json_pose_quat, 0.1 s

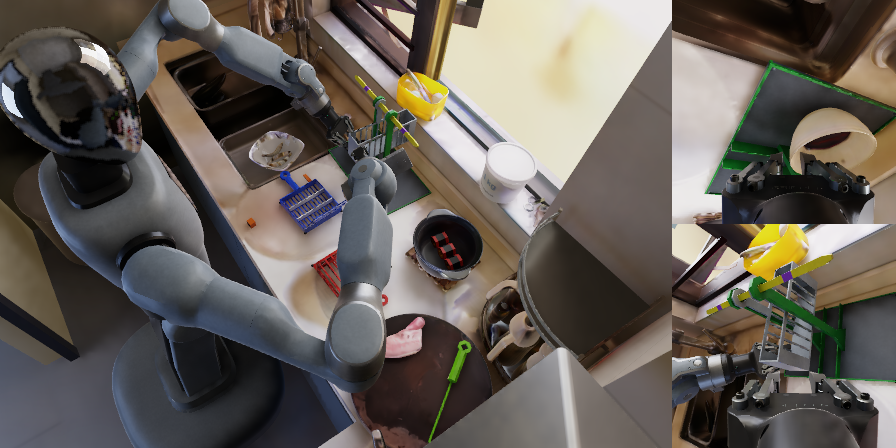R 554 -26 451, 41 65 -64, 10 -73 -68, 34. L 653 133 258, 36 -57 -73, 90 41 13, 21. Camera 57 -670 1413, 29 45 -84, 84 -54 0
{"right": {"position": [0.554, -0.026, 0.451], "rotation": [0.369, -0.905, 0.032, -0.211], "gripper": 0.034}, "left": {"position": [0.653, 0.133, 0.258], "rotation": [0.334, 0.524, 0.770, -0.145], "gripper": 0.021}}

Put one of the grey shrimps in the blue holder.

{"right": {"rotation": [0.368, -0.905, 0.032, -0.212]}, "left": {"position": [0.652, 0.130, 0.258], "rotation": [0.335, 0.523, 0.769, -0.149], "gripper": 0.026}}
